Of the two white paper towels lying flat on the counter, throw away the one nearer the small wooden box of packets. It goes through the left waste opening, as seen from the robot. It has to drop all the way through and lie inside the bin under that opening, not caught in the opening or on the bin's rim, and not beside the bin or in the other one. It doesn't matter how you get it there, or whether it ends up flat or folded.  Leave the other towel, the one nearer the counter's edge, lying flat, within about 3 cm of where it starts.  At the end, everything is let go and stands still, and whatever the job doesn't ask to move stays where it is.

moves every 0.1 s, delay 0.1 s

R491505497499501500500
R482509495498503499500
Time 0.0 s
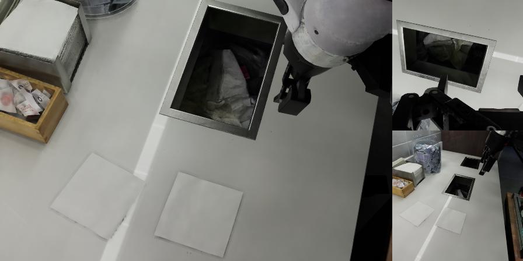C564 R532677359486595527483525405088e653580322

R464517490496505499491
R448523486494508498491
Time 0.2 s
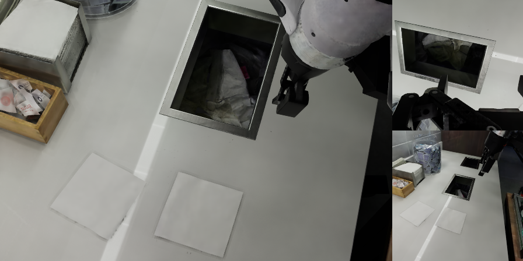C564 R530679358487596527481524405086e650579323

R431531483492510497485
R420537481490511497493
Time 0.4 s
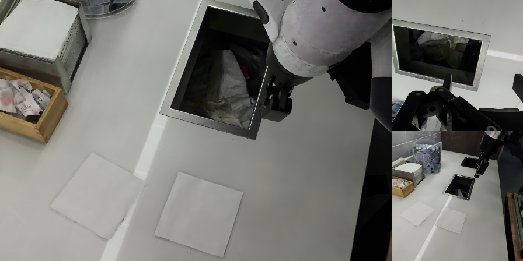C564 R523682356488596525478522405077e641576326

R414541480489512496487
R411543480489513496493
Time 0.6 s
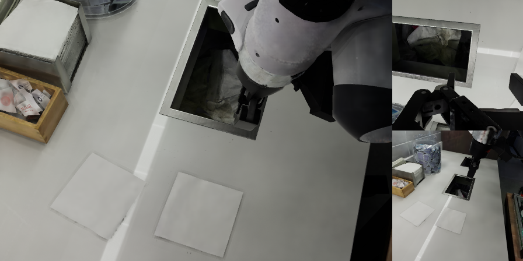C564 R515686353490597521474518405071e631575329

R410544481489513496485
R410544482490512496490
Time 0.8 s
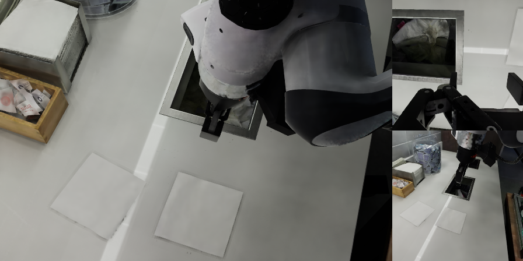C564 R501693349494599515467512406064e613576336

R413547483490512497485
R416550483490513496493
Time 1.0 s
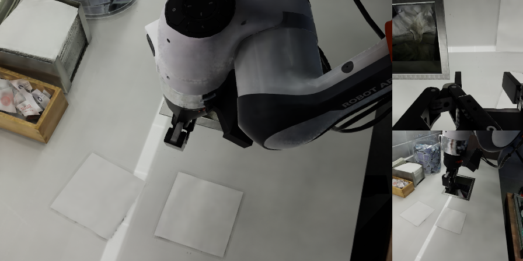C564 R490699347495599510462507408055e599580341

R426550484491512496493
R435549485492511496500
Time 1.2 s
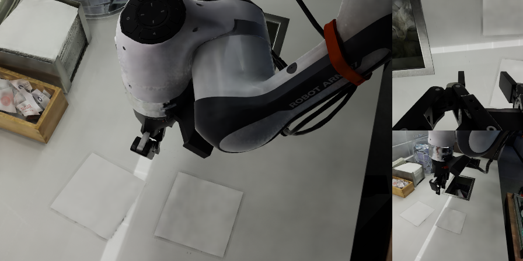C564 R479707344496600504457502410049e587586346

R449543489495508496500
R459537493498505496500
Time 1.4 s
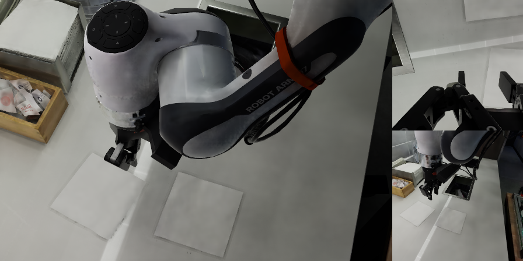C564 R471714342497600499453498412048e578592349

R470527497501503497500
R478519499502502498500
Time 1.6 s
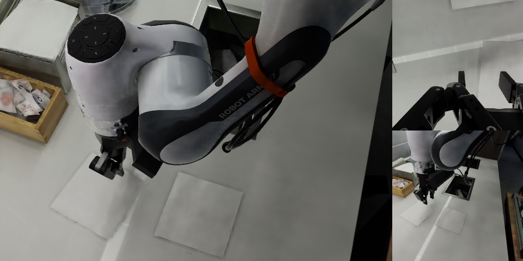C564 R466720341498600498452497413048e572597350

R486509501502502498500
R492502502503501498500
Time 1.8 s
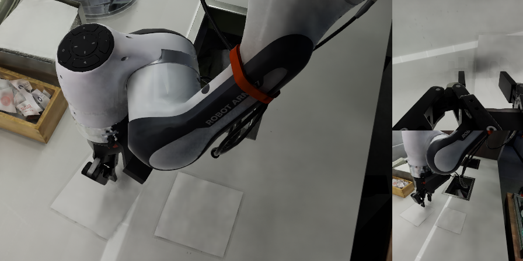C564 R464723340499600497451497413048e570600351

R495498504503501498500
R497497504503501498500
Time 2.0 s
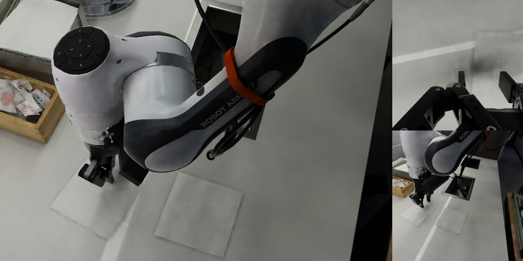C564 R463723340499600498451497413048e569600351

R498498504503501498500
R499499504503501498500
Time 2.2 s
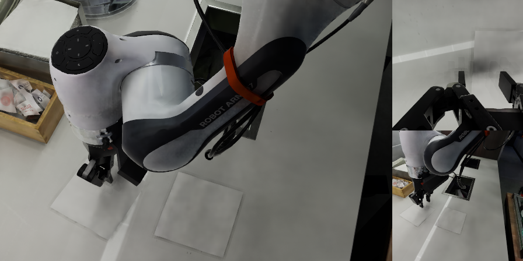C564 R463722340499600498451498413048e569601350

R499500503
R499500502
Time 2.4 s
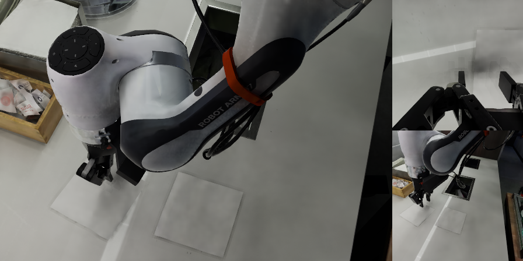C564 R463722341500600500451500413048e569601350

hold
hold
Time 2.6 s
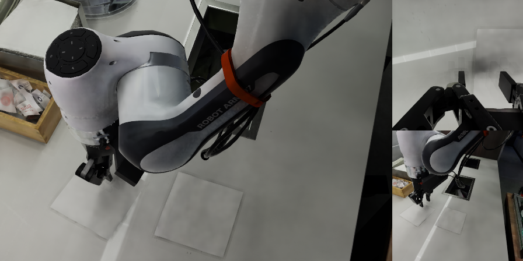C564 R463722341500600500451500413048e568601350

hold
hold
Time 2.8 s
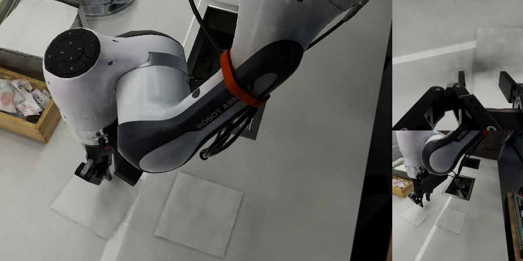C564 R463722341500600500450500413048e568601350

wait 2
R501503500
R501506500
R502509500
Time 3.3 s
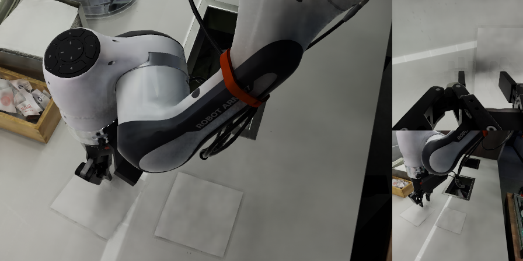C564 R463723341501600500450501413048e568601350

R502511500
R501508500
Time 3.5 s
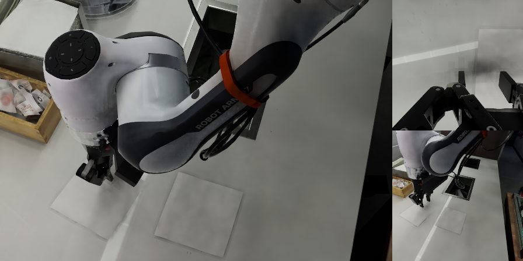C564 R464724341501600500451501413048e568602350

R499508499
R498508499
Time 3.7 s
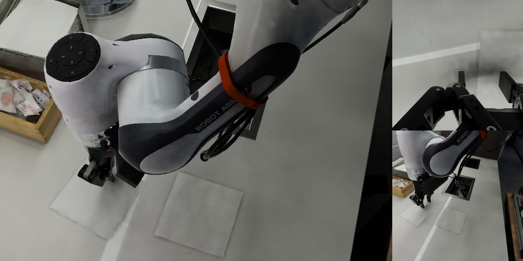C564 R464725341502600500451501413048e567602350

R497509499
R497511499
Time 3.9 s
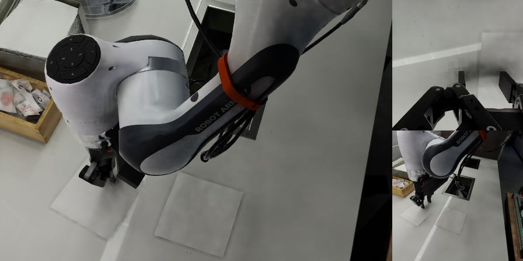C564 R464726341503600500451502413048e567603350

R496509499499500503500
R500500500500500500500
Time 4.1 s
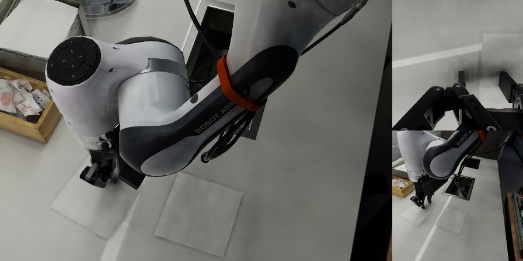C564 R464726341503600501451502413048e567603350

hold
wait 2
R500500500500500500460
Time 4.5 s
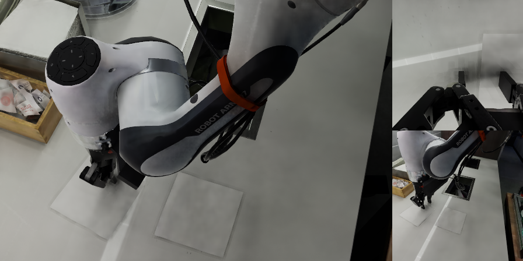C564 R464726341503600501451502413048e567603350

R500500500500500500460
R501501500500500500460
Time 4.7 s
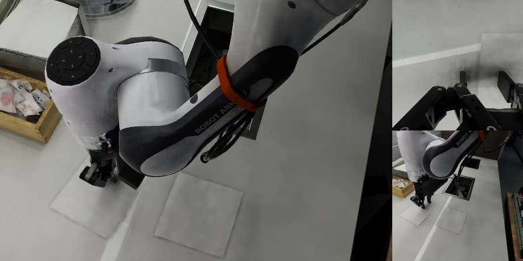C564 R464726341502600501451502413035e567603350

R502502501500500500465
R503502501500500499476
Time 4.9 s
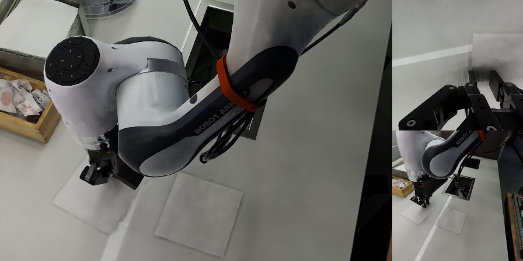C564 R464726341502600501451502413014e567603350

R503503500500500499486
R503502498500500500491
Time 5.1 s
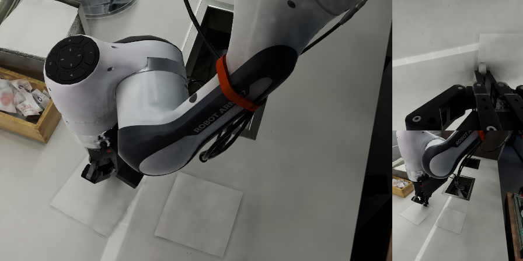C564 R464726342502600501451502413009e567603350

R502502499500500500491
R502502499500500500491
R502502499
R502502499
R502502499
R502502499
R502502499
R502502499
R502502499
R502502499
R502502499
R502502499
R502502499
R502502499
R503492502
R503481505
R505461511
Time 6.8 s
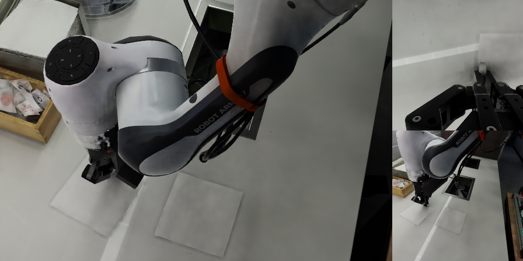C564 R464726342503600501451502413009e567603350

R506440517
R509419525499498501491
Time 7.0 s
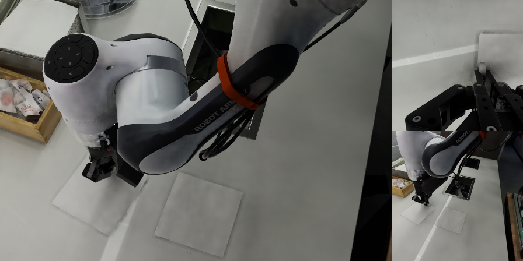C564 R465722344504600502450504413009e569601350

R512407529498496501491
R526410535497493501491
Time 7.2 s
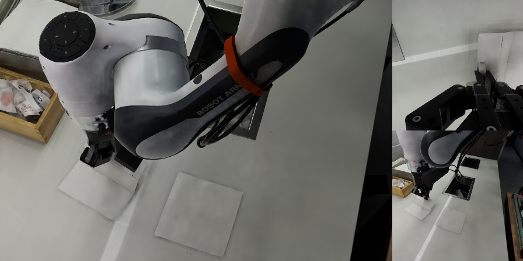C564 R465711348503600503450505413009e573596350

R538419540496491501491
R555440544496489500491
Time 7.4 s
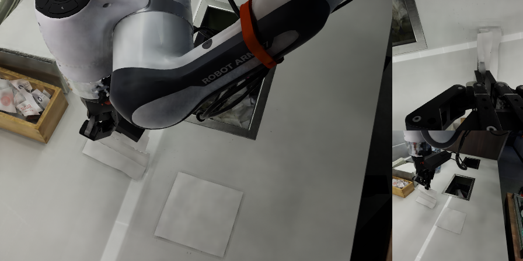C564 R468698355503600503453504412009e580591350

R568458547497488500491
R576471547497488501491
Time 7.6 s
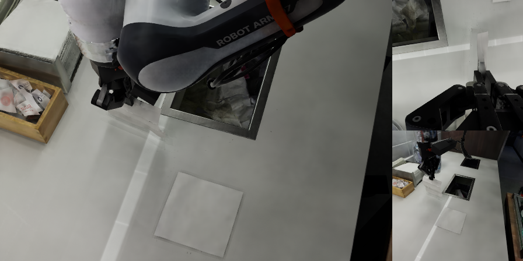C564 R474693361504600502456504410009e585587350

R580477547498488501491
R579486548498489502491
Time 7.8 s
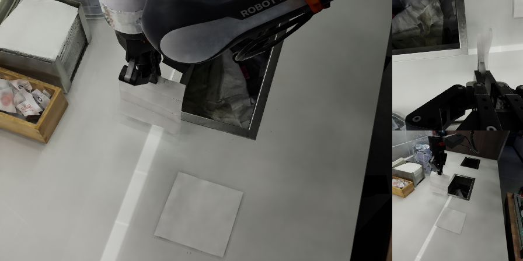C564 R484690369505600501461503408009e593583349

R576493549499489504491
R564516545499492505491
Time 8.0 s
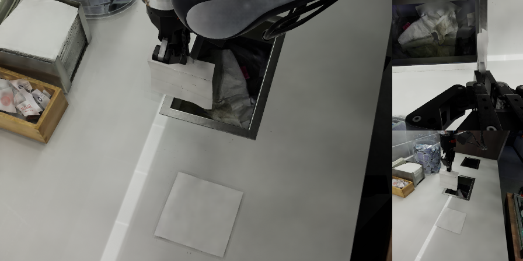C564 R499688379507600501466503406009e601579347

R553537540499494505491
R535551529499496505491
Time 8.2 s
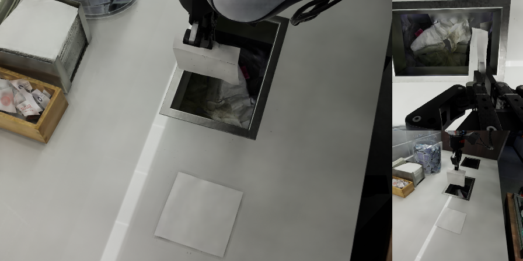C564 R508693386507600501468503405009e605578346

R520558521499497505491
R507550515500497505491
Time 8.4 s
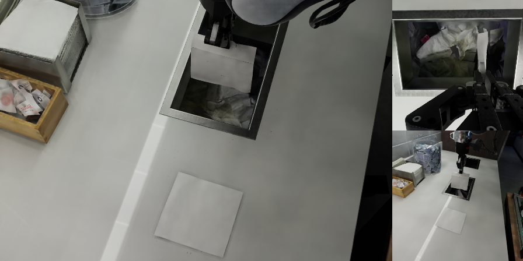C564 R514702390506600500468502405009e605578348

R500543513500497504491
R496529513501497504491
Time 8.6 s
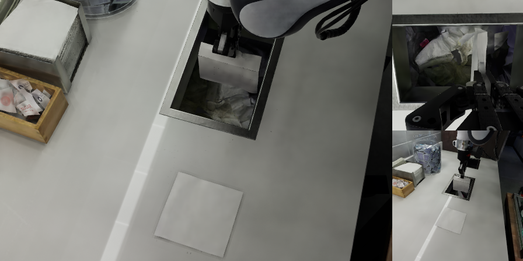C564 R516711390506600499468501405009e603579350

R494519513501497504491
R493508511501497504491
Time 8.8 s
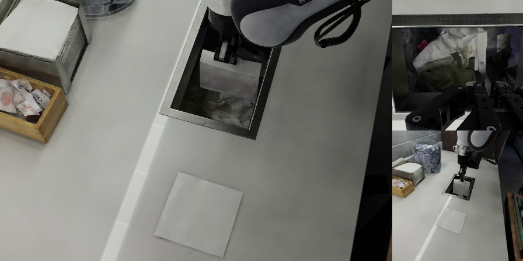C564 R516714391506600499468501405009e601580352

R493500510502497504491
R493496509502497504491
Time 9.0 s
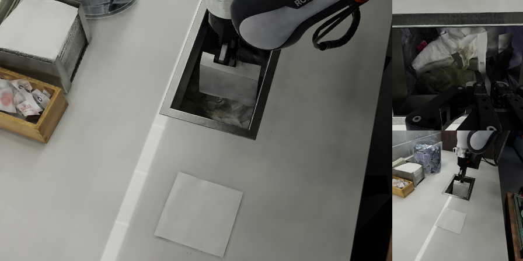C564 R516717391506600499468501405009e599581353

R493494509502497504491
R494494508502497504491
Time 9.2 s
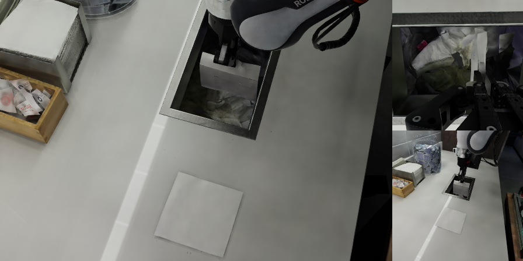C564 R516717391506600499468501405009e599581353

R494494508502497504491
R496495507501498503491
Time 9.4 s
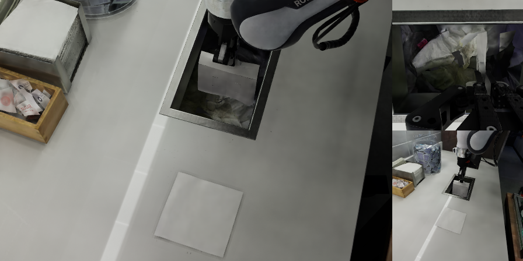C564 R515717392505600499469501405009e599581353

R498495504
R499496501
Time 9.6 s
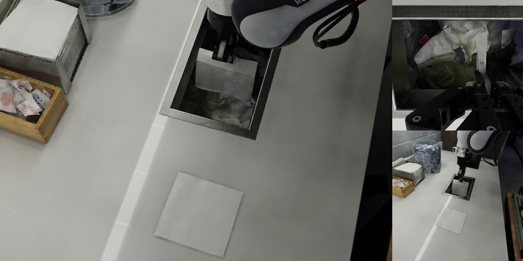C564 R515716394503600500470501405009e600581354

R499496498
R499497497
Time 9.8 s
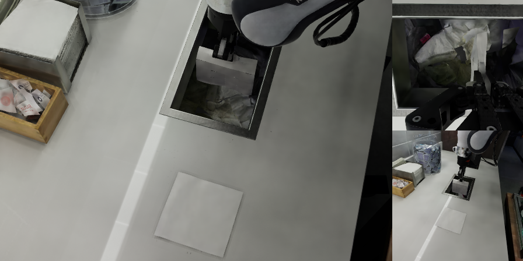C564 R514716394503600500470501405009e600581354

R500498498
hold
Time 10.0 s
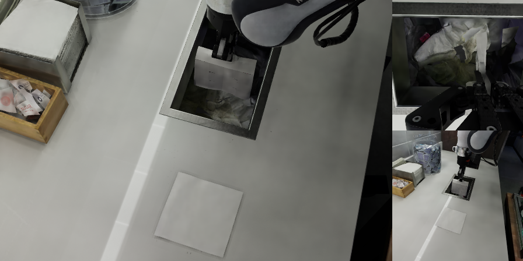C564 R514715394502600500471501404009e600581353

R502500499
R502500499
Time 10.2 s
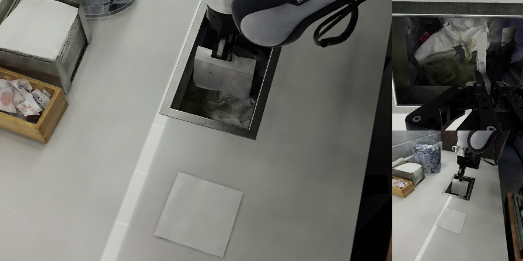C564 R514715394502600501471501404009e600581353

R502501499
R502500499
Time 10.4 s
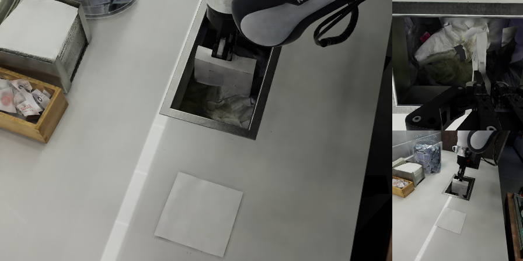C564 R514715394502600501471501404009e600581353

R501500499
hold
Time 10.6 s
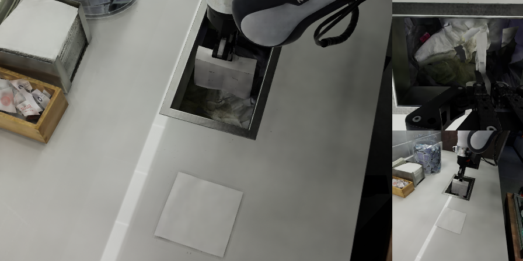C564 R514715394502600500471501404009e600581353

hold
R501500499500500500535
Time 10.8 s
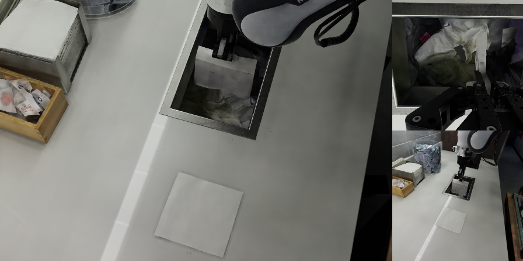C564 R514715394502600500471501404009e600581353

R501501499500500500535
R500498499500500500540
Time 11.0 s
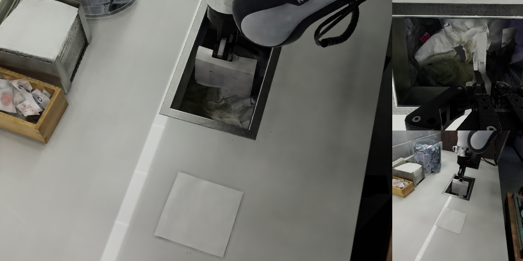C564 R514715394502600500471501404014e600581353

R500496499500500500540
R499483499500500500540
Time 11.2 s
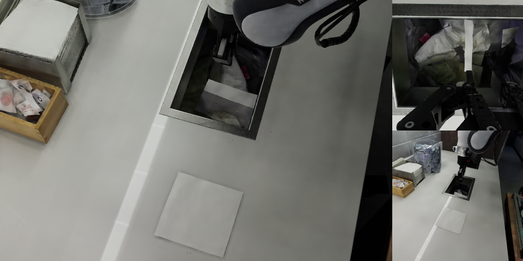C564 R514715394502600501471501404039e600580353

R500471499500500500540
R500454498499500499539
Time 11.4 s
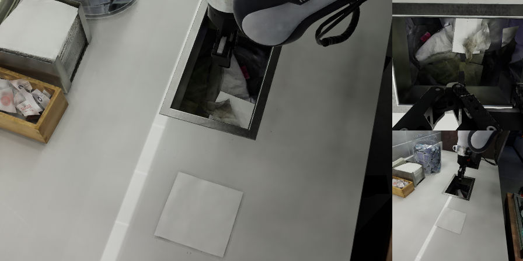C564 R514713394502600501471502404058e602580352

R500442498499500499530
R498441498499499500520
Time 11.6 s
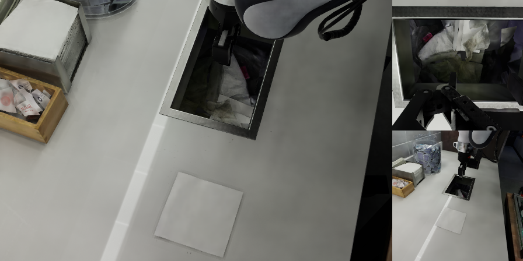C564 R515708394502600501470502405072e604579350

R497447499499499500510
R497462498
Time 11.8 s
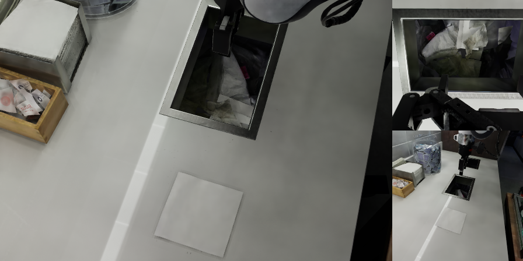C564 R515699394502600502470502405087e608577346

R497475499
R496488499
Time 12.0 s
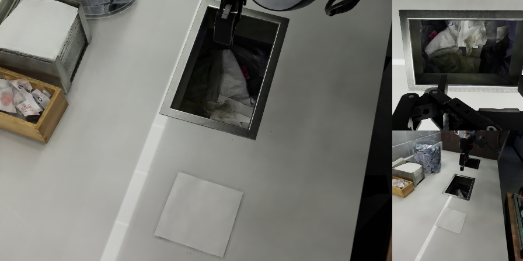C564 R516692394502600503470503405088e612576344

R495495499
R494498499
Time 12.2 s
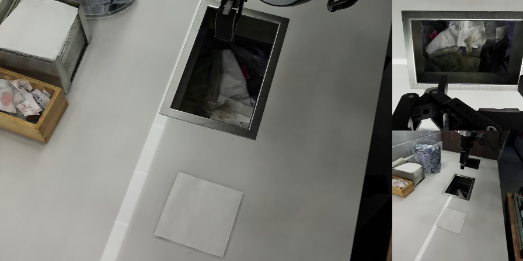C564 R516691394502600503470503405088e612576343

R494499499
R494499500
